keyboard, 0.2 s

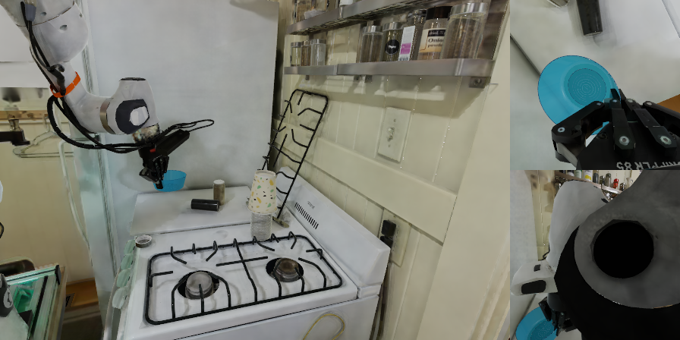R -301 365 863, 9 98 19, -28 21 -94, 3. Camera 496, 2 33 95, 100 -5 0

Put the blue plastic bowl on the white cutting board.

> a7 f25 w3 q1 x3
